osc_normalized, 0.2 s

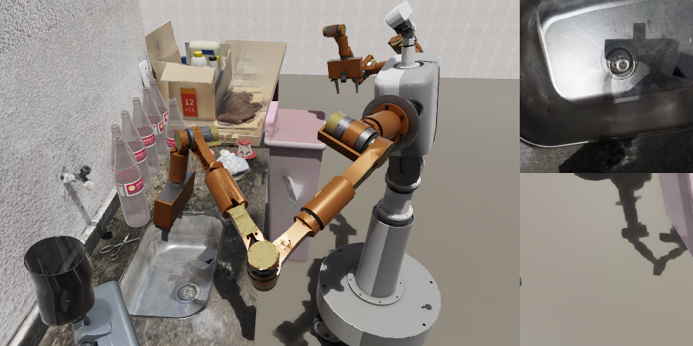R 376 -461 168, -23 4 -97, 97 1 -23, 84. L 529 693 164, 21 5 -98, 24 -97 0, 84. Base. Head 0 40. Camera -35 1264 862, 38 -73 -56, -89 -46 0

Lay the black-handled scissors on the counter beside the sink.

[0.000, 0.000, 0.000, 0.000, 0.000, 0.000, -1.00, 0.002, -0.002, -0.001, 0.000, 0.000, 0.000, -1.00, 0.047, -0.004, -0.023, 0.000, 0.000]
